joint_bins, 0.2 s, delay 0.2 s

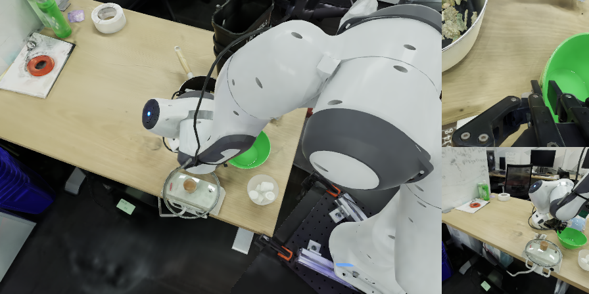R joints 18 28 -8 -122 -32 126 -74, 493 -20 60, -19 -55 -81, -92 -20 34, 16. Camera 212 314 865, 30 -33 -90, -75 -67 -1

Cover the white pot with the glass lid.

130 118 131 131 134 116 129 179
